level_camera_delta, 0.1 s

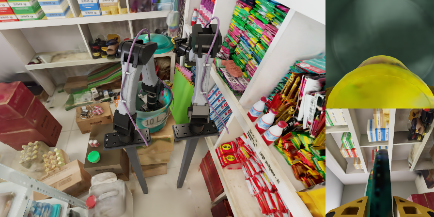R 62 451 920, -62 2 78, -4 100 -5, 21. L -72 750 605, -10 99 9, 79 2 61, 81. Camera 638, 0 76 65, 100 0 0

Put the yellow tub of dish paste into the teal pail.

R500500500500500500479 L499509504504498501459
